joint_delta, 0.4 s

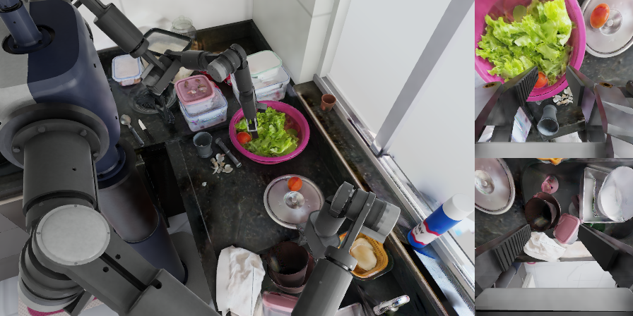R joints -33 42 41 -97 70 107 39, 453 -416 218, 0 0 -100, -2 -100 0, 73. L joints -122 -103 147 -91 -13 111 -42, 498 75 172, 19 -5 -98, -35 -94 -2, 45. Camera 185 -616 1068, 19 54 -82, 94 -33 0

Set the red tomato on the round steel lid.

R501504499500499503504502 L558564479451502510419502
